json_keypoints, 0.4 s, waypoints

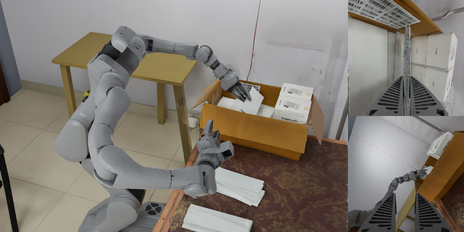R 394 -62 370, 0 100 0, 47 0 -88, 49. L 529 433 213, 74 -17 -65, 65 -10 76, 15. Base. Camera 476 -1348 1301, -15 81 -56, 98 19 0
{"right": {"points": [394.2, -181.9, 369.3, 378.0, -61.9, 400.2, 410.8, -61.8, 339.1]}, "left": {"points": [441.1, 454.2, 291.0, 540.7, 431.5, 225.8, 518.2, 435.1, 199.4]}, "base": [0.0, 0.0, 0.000]}

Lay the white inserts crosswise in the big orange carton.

{"right": {"points": [394.3, -182.1, 369.2, 378.0, -62.2, 400.3, 410.9, -62.0, 338.8]}, "left": {"points": [450.1, 454.4, 257.4, 546.8, 433.2, 188.1, 528.0, 436.4, 166.8]}, "base": [-0.1, 0.0, 0.000]}
